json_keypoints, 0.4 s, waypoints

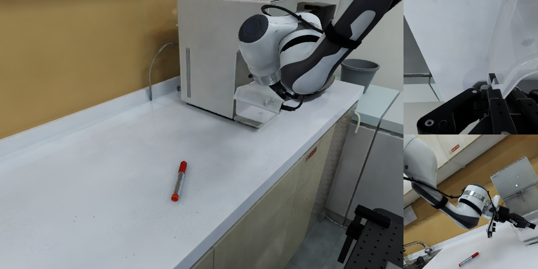R 506 -317 102, 8 -68 -73, 100 5 6, 6. Camera 139 464 467, 57 -64 -51, -75 -66 0
{"arm": {"points": [497.0, -235.3, 189.2, 493.3, -317.4, 100.8, 519.1, -316.2, 102.3]}}

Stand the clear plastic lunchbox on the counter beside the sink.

{"arm": {"points": [447.6, -68.9, 215.0, 459.2, -149.6, 126.4, 479.0, -145.7, 127.8]}}
